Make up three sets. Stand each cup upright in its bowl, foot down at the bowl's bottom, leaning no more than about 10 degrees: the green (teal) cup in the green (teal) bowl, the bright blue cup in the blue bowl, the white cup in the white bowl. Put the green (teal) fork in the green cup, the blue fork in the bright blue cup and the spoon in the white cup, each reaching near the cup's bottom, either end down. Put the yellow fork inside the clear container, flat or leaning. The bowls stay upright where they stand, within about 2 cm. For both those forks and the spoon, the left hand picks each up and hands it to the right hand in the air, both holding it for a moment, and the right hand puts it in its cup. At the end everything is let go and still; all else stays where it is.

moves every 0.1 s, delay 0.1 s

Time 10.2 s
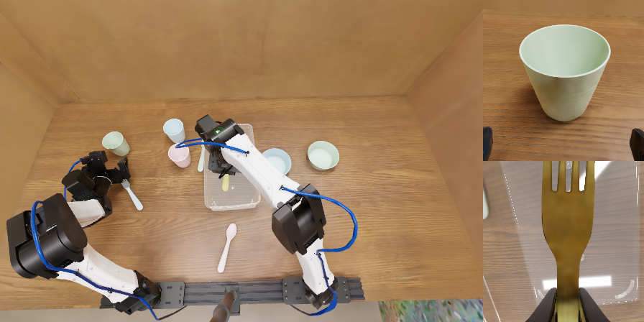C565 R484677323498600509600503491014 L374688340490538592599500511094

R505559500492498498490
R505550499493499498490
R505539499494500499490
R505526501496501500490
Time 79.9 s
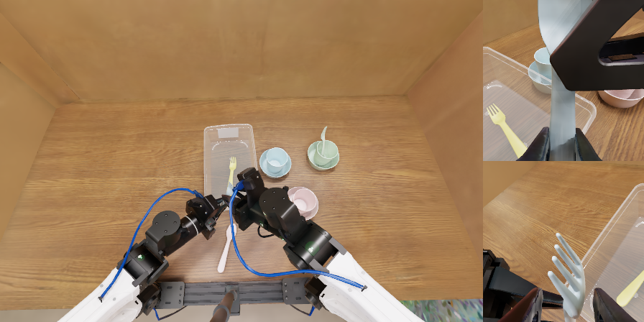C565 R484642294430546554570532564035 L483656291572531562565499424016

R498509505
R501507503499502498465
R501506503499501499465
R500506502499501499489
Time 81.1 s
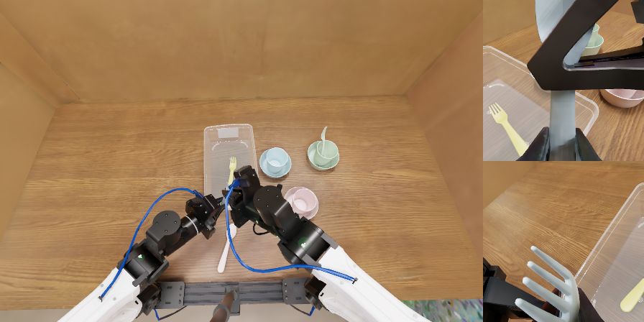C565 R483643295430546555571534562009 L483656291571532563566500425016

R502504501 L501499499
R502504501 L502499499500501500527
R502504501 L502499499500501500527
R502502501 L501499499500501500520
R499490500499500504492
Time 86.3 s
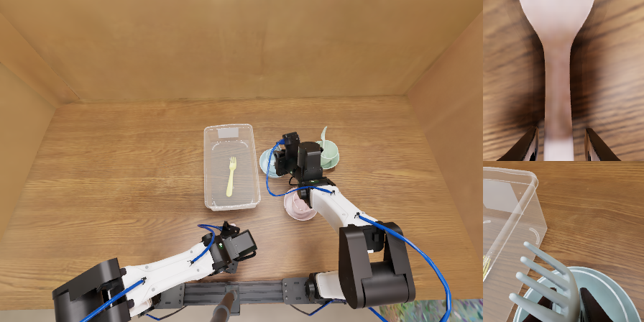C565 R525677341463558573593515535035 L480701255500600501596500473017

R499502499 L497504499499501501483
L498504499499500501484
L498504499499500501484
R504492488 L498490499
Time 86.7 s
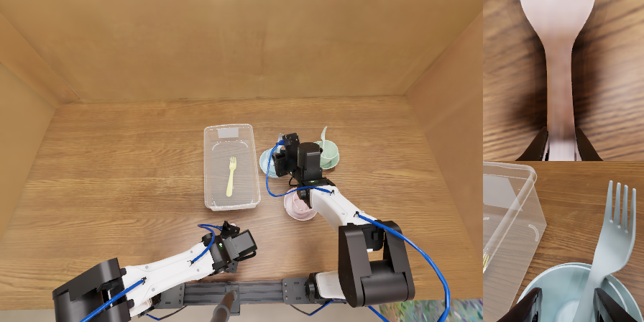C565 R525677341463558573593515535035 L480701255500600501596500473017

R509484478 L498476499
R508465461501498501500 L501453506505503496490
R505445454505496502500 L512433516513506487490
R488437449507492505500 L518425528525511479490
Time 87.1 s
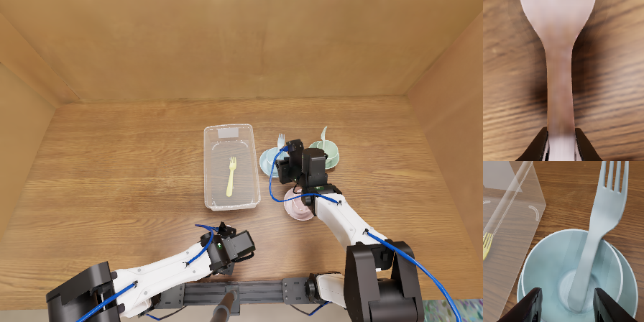C565 R529673329465563570593516533035 L477692254499600501596501472017

R474438447507488508500 L515429535532515477490
R464443445504486509500 L508437538536517479490
R458445442503485510500 L505443540538518480490
R458442443503486511500 L498453540539517484490
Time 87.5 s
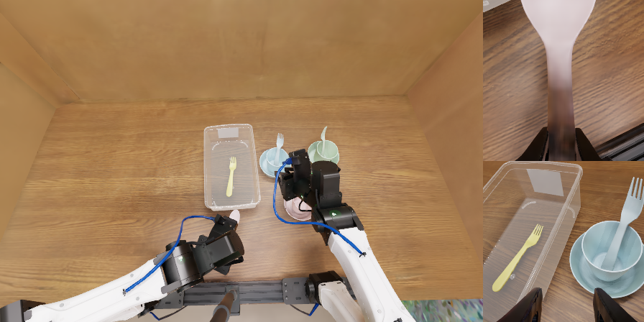C565 R521658310454560566588520543035 L483671264532589532588484456017

R459434446505487512500 L495459542539517486490
R460428447505487513500 L493466544539516487490
R462429447504489513500 L494471543538517489490
R464448459504492512500 L496481535533518492490
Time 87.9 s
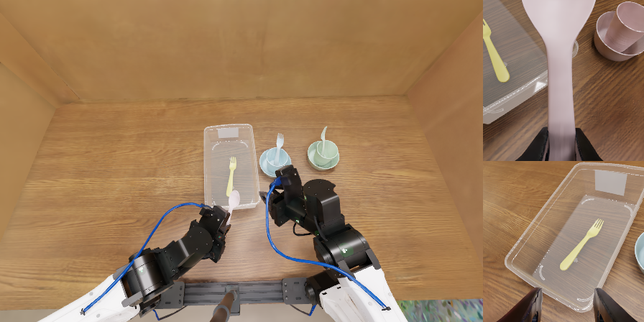C565 R507641291438555556577527558035 L483658280556557560579485441017

R465466472503495510500 L500488528528519494490
R476487490501500507500 L503494518522517497490
R484498504501503505500 L505497511516516498490
R494502507500504503500 L506499503510512500490
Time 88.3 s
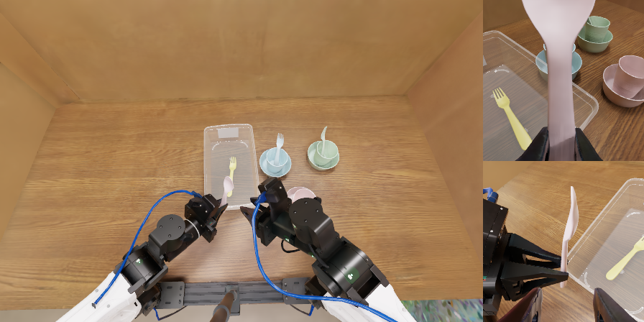C565 R496634285430546554570530565035 L483656291567534566571495430017

R498505503498503501500 L504499499505509501490
L503496497504506501490
R499496499 L501494499503503500490
R499496498 L500494500503502500490
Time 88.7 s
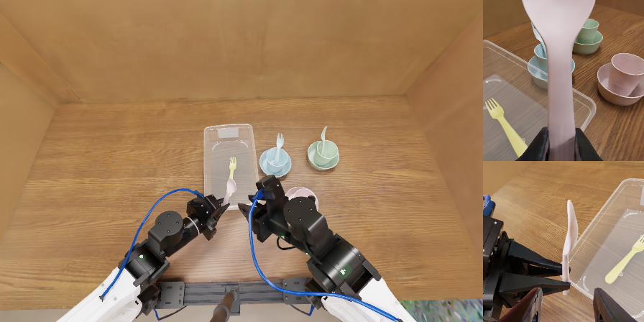C565 R496637286432548555572531562035 L484657291571533562566498425017

R499496498 L500494500503502500490
R500497499 L500494500
R500497499 L500494500
L500494501
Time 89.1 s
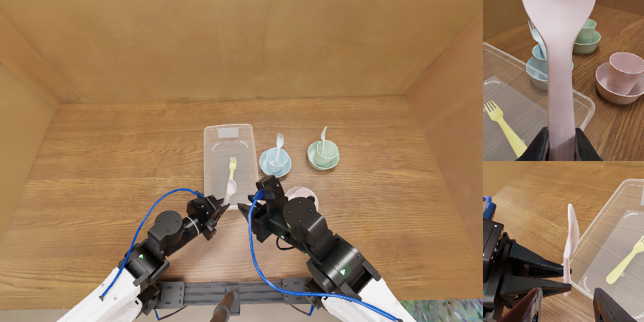C565 R496636286431548555572532562035 L484657290572533561565499424017

L500495501
L500496501
L500496501
L500497501
L500497501
L500497501
L500497501
L500497501
L501498500
L501498500
L501498500
L501498500
L501498500
L501498500
hold
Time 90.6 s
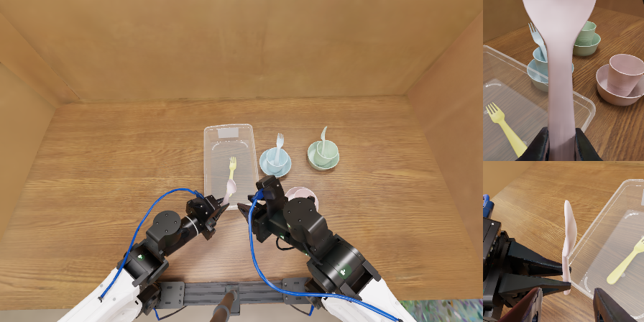C565 R496636286431548555571532562035 L484656291572532562565499424017

hold
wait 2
R489507508
R479514516
R474521520
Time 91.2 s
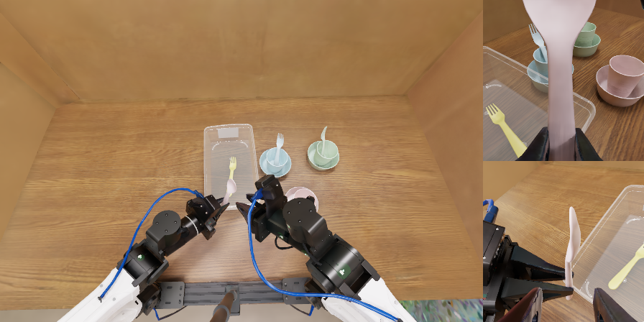C565 R492634287429543556570532564035 L484656291572532562565499424017

R475530521496502497500
R481523517497502498500
R486517514498502498500
R493510509
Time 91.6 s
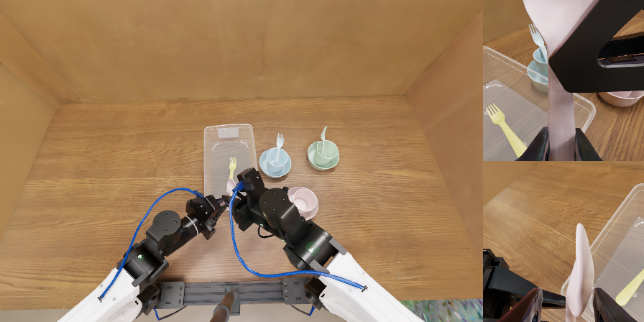C565 R485642294430546555571531563035 L484656291572532562565499424017

R497508505
R499504503
R499503502
R499504502
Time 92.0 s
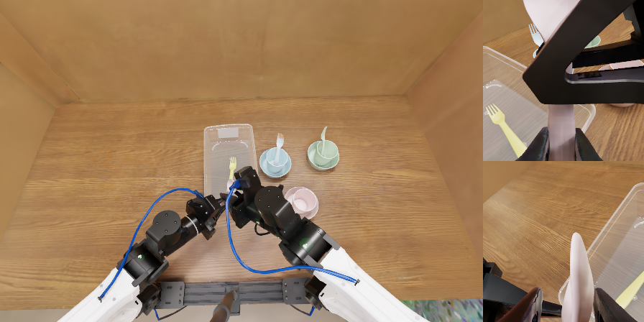C565 R484643295431547555571531563035 L484656291572532562565499424017

R499504501
R499503501499500500465
R500501501499500500465
R500501500499500500488
R503503502500501498494
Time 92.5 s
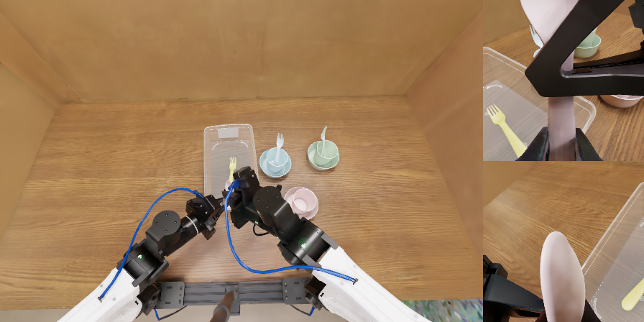C565 R483643294430546554570533563007 L484655291572532562565499424017

R503503502501501498494
R502503502501501498494
R502503502
R503503502
R502503502
R502503502
R502503502
R502503502
R502503502 L500500500500500500526
R502503502 L500500500500500500526
R502502501 L500500500500500500520
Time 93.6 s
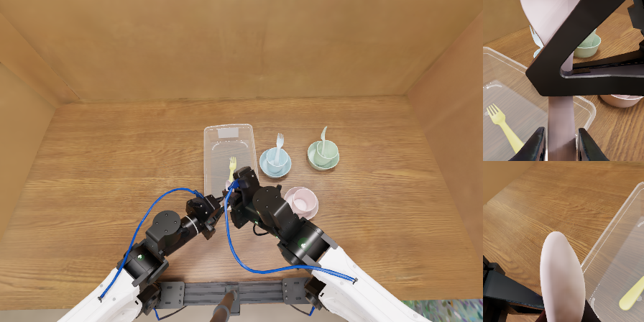C565 R484646295433549556573529562007 L484655291572532562565499424041

R497493497499498504494
R496491496498497505494
R496491495498497505494
R495491495499498505494 L492497493
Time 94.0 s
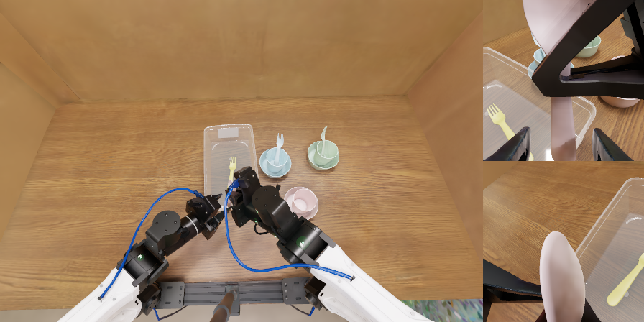C565 R485646296434549557574528561007 L484655291572532562565499424042

R496492495499498504494 L484494486
R497492497499498503494 L474488477
R497494498 L469487472
R508489492 L470488472
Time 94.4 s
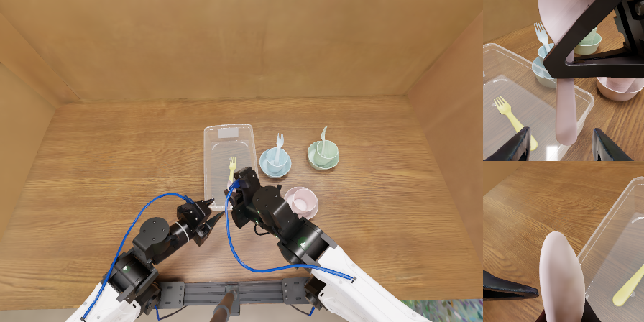C565 R484646294432549554572531562007 L475652284570533563567499426042

R519483487501501501494 L475488473501503499500
R539481491502506499494 L484490479501504499500
R553485498503510497494 L490490483501505499500
R564494509504514493494 L497494489501505500500
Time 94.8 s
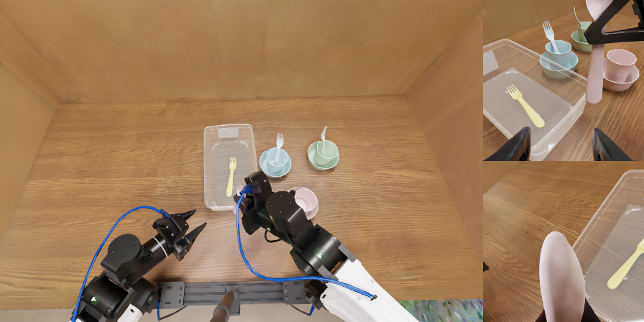C565 R496643291436551557576532556007 L466648277570531564568499427042

R567500515505516490494 L501498493501504500500
R569506517504516488494 L503501496500504500500
R569509517503515486494 L502503497
R569511516502514486494 L502503498
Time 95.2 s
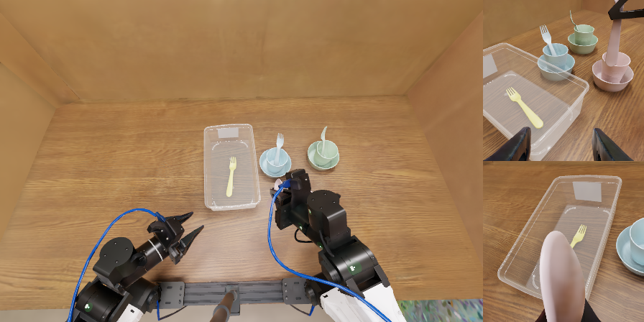C565 R522643296457555572590523536007 L466647276571530563567499425042

R567511515502513486494 L502503498
R556515512502509487494 L501503499
R546521510500506488494 L500503500
R525529506498501491494 L500503500
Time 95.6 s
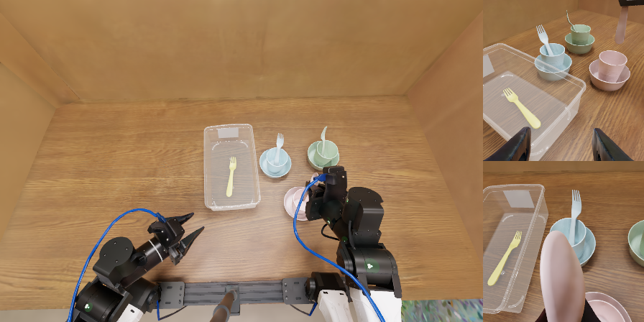C565 R544645301479556580598512518007 L466647276572530562565499424042

R510533503497498494494 L500503500
R501526500497497497494 L500502500
R501518500498498498494 L500502500
R501511501 L500502501
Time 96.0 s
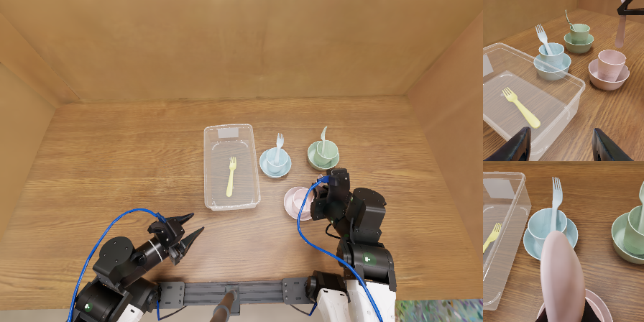C565 R546651301480557580598509518007 L466647275573531562565499424042

R501510500
R501509500
R501509500
R501507500
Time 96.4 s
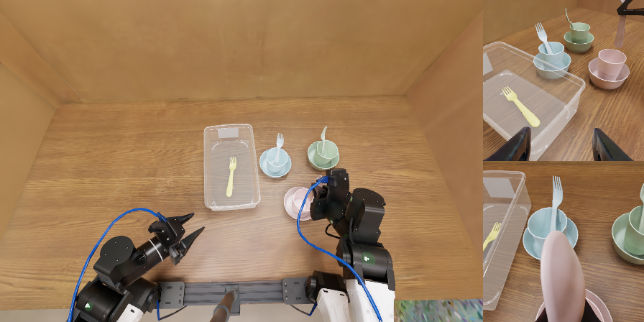C565 R546652301480557579598508519007 L466647276573531561565499424042

R501505500
R501503500
R500502500
hold
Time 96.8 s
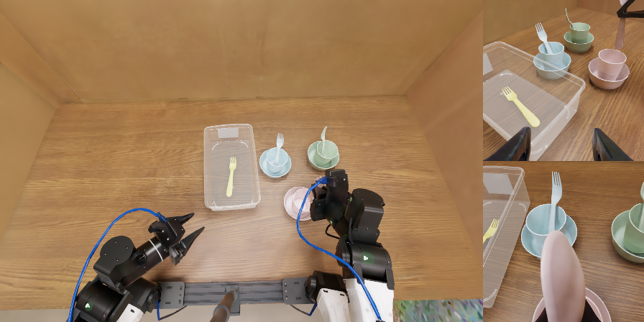C565 R546653301480558579598507519007 L466647276573531561565499424042

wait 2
R500515501
R500529501
R499545498
R499551498
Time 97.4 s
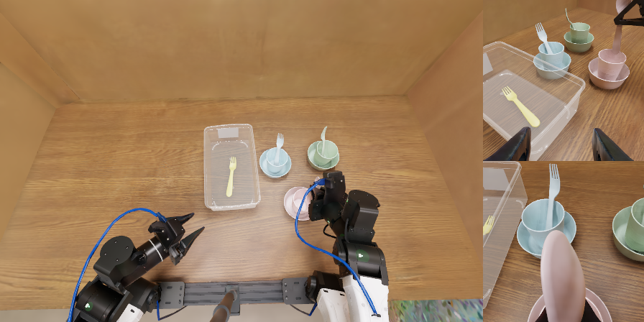C565 R546661302480558579598507519007 L466647276573531561565499424042

R499544497
R499536497
R499525498
R500520499
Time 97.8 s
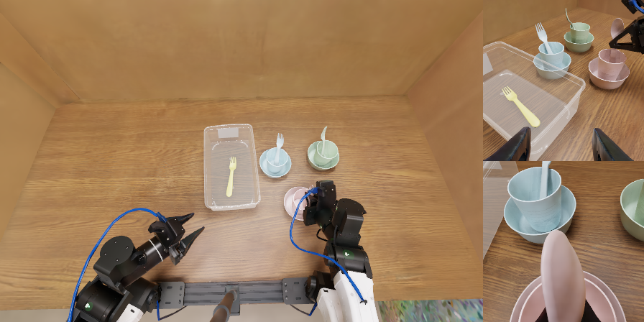C565 R546675302480558579598508519007 L466647276573531561565499424042

R500512499
R500506499
R500501500500500500530
R500499501500500500530
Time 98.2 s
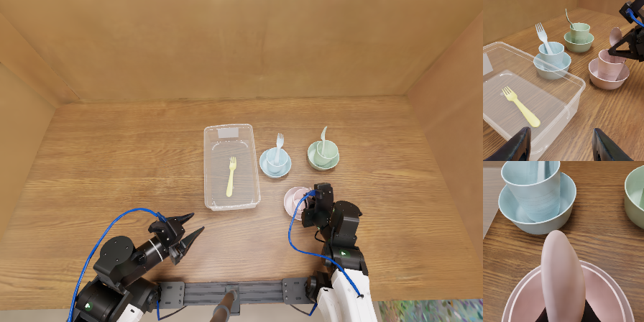C565 R546678301480558579598508519016 L466647276573531562565499424042

R499499500500500500519
hold
hold
hold
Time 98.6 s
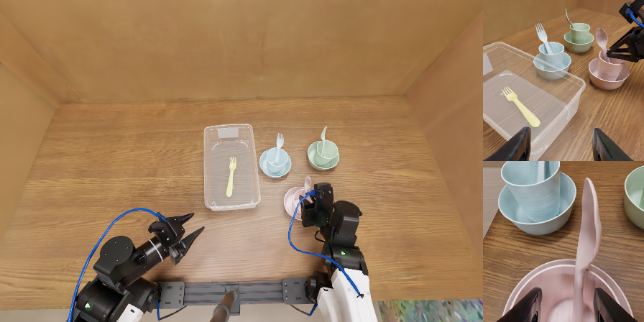C565 R546678301480558579598508519035 L466647276573531562565499424042

R503492491
R505486482
R508470474
R509457471505498499500
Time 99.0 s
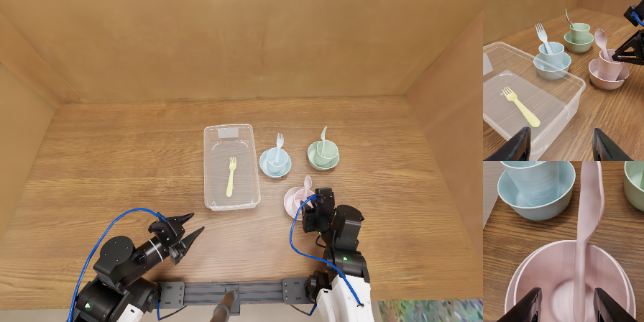C565 R548679294481564575598511516035 L466647276573531562565499424042

R507446478508497498500
R503443483509495497500
R499452489508494497500
R498460494508494497500
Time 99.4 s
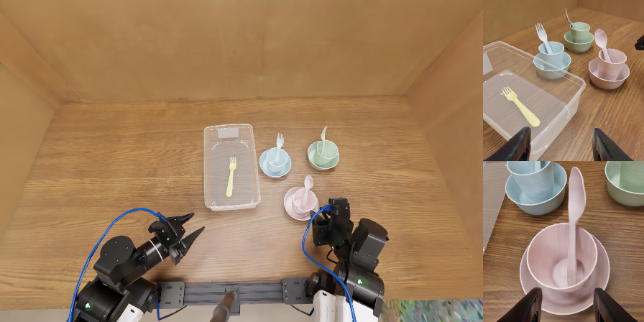C565 R551666286483562576598511514035 L466647276572531561565499424042

R496473498506494497500
R496480500505495498500
R497486501504497498500
R498488501503498499500
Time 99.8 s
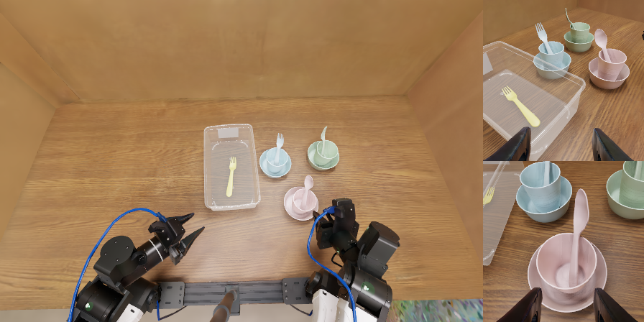C565 R551662285481561577598509518035 L466647276572531561565499424042

R499488501503498499500
R499488501503498499500
R499491501
R499496500
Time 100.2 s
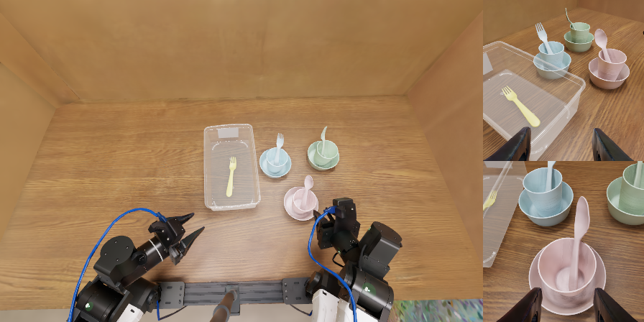C565 R551659285480559579598507519035 L466647276572531561565499424042

hold
hold
hold
hold
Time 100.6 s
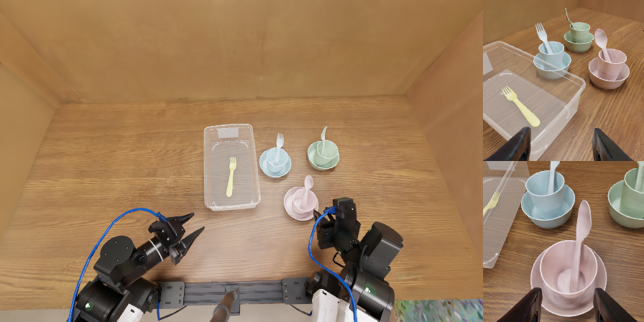C565 R550659285480558579598507520035 L466647276572531561565499424042

hold
hold
hold
hold
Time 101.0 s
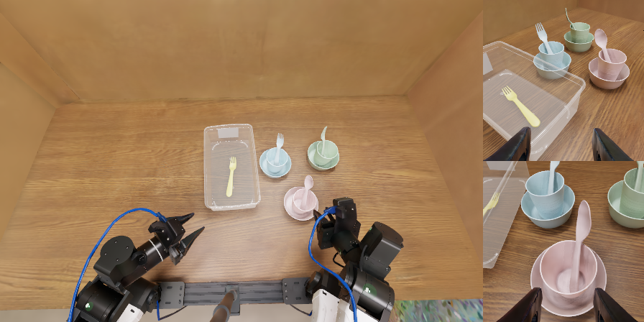C565 R550659285480558579598507520035 L466647276572531561565499424042

hold
hold
hold
hold
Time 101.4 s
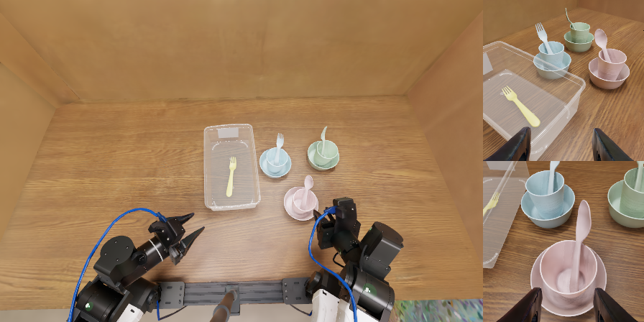C565 R550659285480559579598507520035 L466647276572531561565499424042

hold
hold
hold
hold
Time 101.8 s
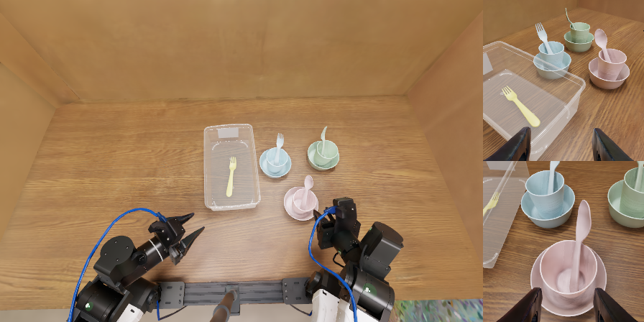C565 R550659285480559578598507520035 L466647276572531561565499424042

done
